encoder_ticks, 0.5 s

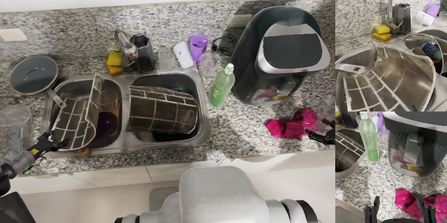R joints -63 46 104 -122 47 59 70, 266 -429 432, 76 30 -58, 38 -92 2, 70. L joints 42 59 -63 -90 -33 32 -72, 362 531 299, 71 -40 -58, -48 -88 2, 70. Camera 37 116 1123, 44 -4 -90, -9 -100 0
1333,2570,3236,658,2585,2721,2840,70,2526,2721,1331,1018,1673,2415,1231,70

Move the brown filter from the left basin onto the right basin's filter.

1333,2570,3236,658,2585,2721,2840,70,2616,2660,1283,955,1814,2145,1267,62
